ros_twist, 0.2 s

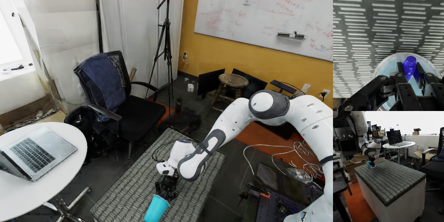R 540 114 34, -2 54 -84, -100 -3 0, 21. Camera 360 471 951, 38 -68 -62, -85 -52 6

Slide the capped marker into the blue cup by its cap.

twist: {linear: {x: 0.000, y: 0.000, z: 0.000}, angular: {x: 0.00, y: 0.00, z: 0.00}}
gripper: {position: 0.000}
